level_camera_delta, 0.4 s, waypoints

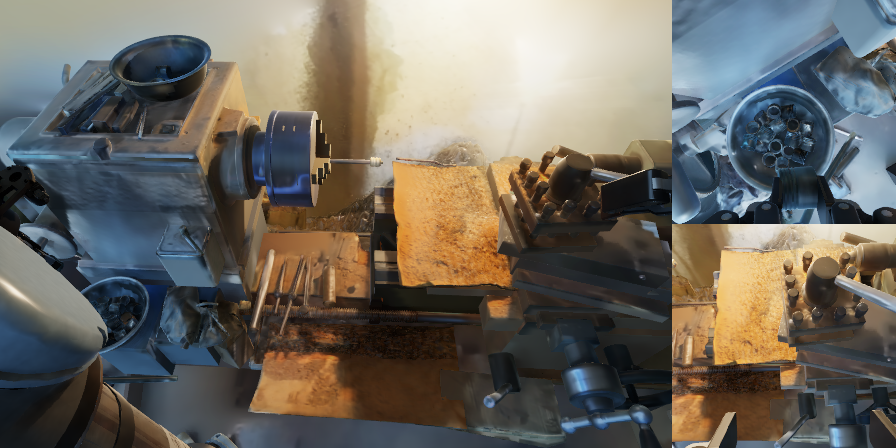R 327 323 276, 4 87 50, 100 0 -9, 88. L -537 585 398, 3 99 16, 83 6 -55, 26. Camera 758, -1 77 63, 100 2 0

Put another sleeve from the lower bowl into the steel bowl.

L542341550511479496474
